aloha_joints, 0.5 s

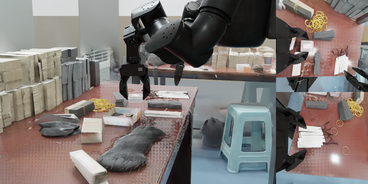R joints -36 -87 73 -131 -110 31 -36, 241 -280 37, 17 16 -97, 16 -98 -13, 91. L joints -26 29 -55 -122 -25 77 -67, 348 24 51, 6 -40 -91, -98 -18 2, 52. Camera 46 1201 354, 23 -95 -23, -97 -24 0
[-0.460, 0.507, -0.963, -2.128, -0.444, 1.340, -1.164, 0.56, -0.622, -1.520, 1.277, -2.278, -1.918, 0.542, -0.629, 0.99]

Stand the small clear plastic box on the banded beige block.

[-0.306, 0.793, -0.615, -2.169, -0.285, 1.099, -1.215, 0.43, -0.622, -1.520, 1.277, -2.278, -1.918, 0.542, -0.629, 0.99]
